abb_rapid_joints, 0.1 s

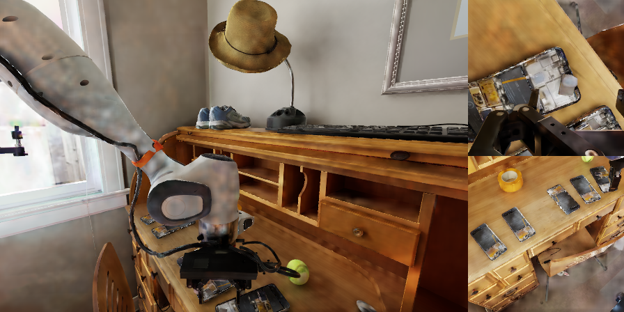R joints -41 37 4 -106 -4 143 -71, 508 -385 222, -1 -2 -100, -60 80 -1, 78. Camera 232 -642 638, 78 60 -19, 61 -79 0
MoveAbsJ [-40.8,37.3,4.1,-105.9,-4.2,142.7,-71.1], vmax, fine, tool0;
g_MoveTo 77.7;

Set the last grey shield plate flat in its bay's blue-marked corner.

MoveAbsJ [-41.6,38.7,5.1,-104.2,-3.8,141.9,-72.6], vmax, fine, tool0;
g_MoveTo 77.4;
